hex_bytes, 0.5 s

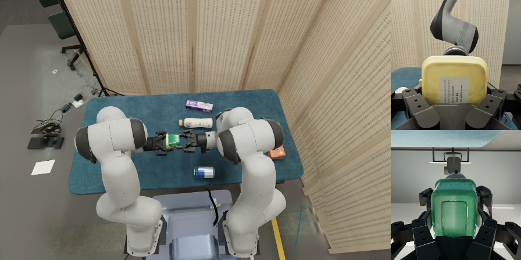R -80 1041 575, -100 -2 -9, 9 1 -100, 59. L -105 1046 572, 100 0 10, 10 0 -100, 66. Camera 1239, 1 85 53, 100 -2 0

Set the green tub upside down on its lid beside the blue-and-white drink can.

8008027FC7FB8257FDC648108148097EF8027FD005
